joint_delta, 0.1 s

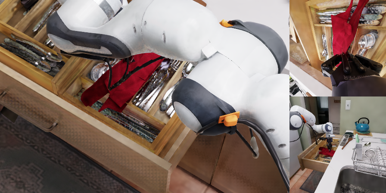R joints 18 54 -7 -66 -10 98 75, 653 93 -123, -31 -33 -89, 79 43 -44, 9. Camera -60 448 1027, 45 -25 -86, -49 -87 0

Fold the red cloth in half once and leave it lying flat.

R500499500499500502500493
